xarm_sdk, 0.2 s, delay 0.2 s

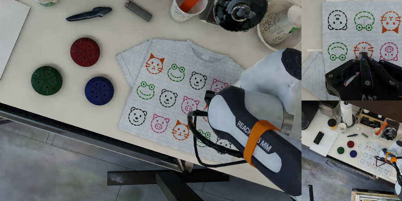R 421 -6 194, -27 9 -96, 33 95 0, 2. Camera 439 300 1010, 1 -15 -99, 1 -99 15
arm.set_servo_cartesian([421.3, -6.3, 194.4, -180.0, -16.4, 160.9])
arm.set_gripper_position(21)

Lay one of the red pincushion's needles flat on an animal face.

arm.set_servo_cartesian([420.4, -4.3, 194.7, -179.9, -16.3, 161.0])
arm.set_gripper_position(0)
